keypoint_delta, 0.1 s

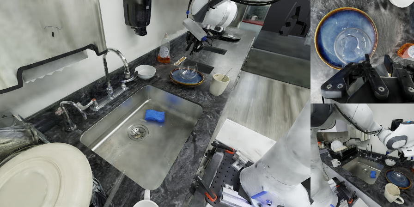R 222 333 877, -21 93 29, -57 -36 74, 35. Camera 533, 3 65 76, 100 -5 0

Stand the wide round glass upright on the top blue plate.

R500498491498499498503504492
